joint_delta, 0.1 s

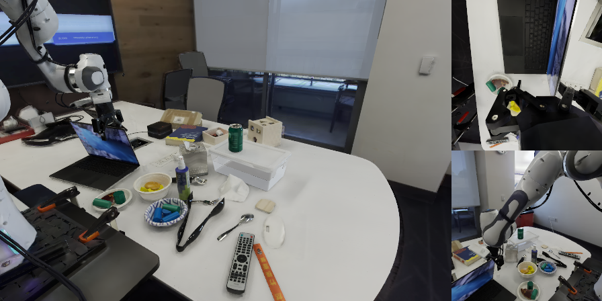R joints 43 34 -11 -112 8 146 105, 526 325 198, 2 -2 -100, 98 20 2, 88. Camera -72 -651 614, 76 48 -43, 53 -85 -2

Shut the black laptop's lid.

R518466513388520568511500
